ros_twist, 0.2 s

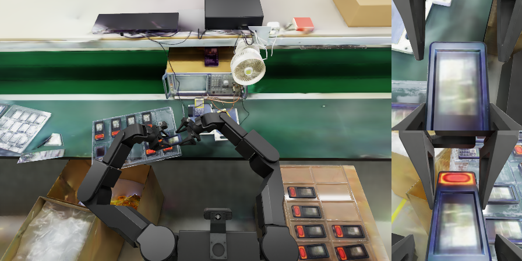R 487 164 900, -23 85 -48, 97 26 0, 70. L 475 221 889, 18 -70 -69, -96 -27 3, 53. Camera -123 48 1860, 56 3 -83, 2 -100 -3

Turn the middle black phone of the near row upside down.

right_twist: {linear: {x: 0.000, y: 0.000, z: 0.000}, angular: {x: 0.00, y: 0.00, z: 0.00}}
right_gripper: {position: 0.070}
left_twist: {linear: {x: 0.000, y: 0.001, z: -0.003}, angular: {x: 0.00, y: 0.01, z: -0.01}}
left_gripper: {position: 0.042}
